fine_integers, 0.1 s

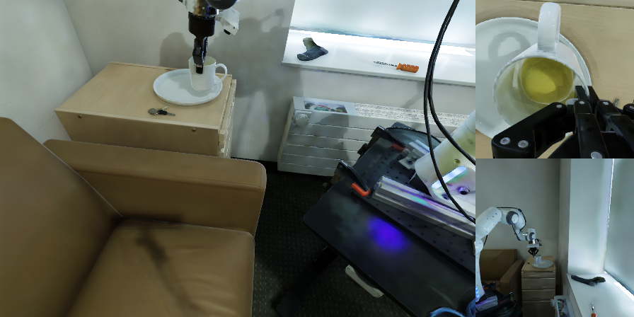R 706 201 169, 11 4 -99, -68 73 -4, 6. Camera 106 624 519, 47 -50 -72, -68 -73 6
70609,20094,16864,-11199,28142,-27,610

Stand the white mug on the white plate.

76817,20747,15630,-10363,28277,-102,5
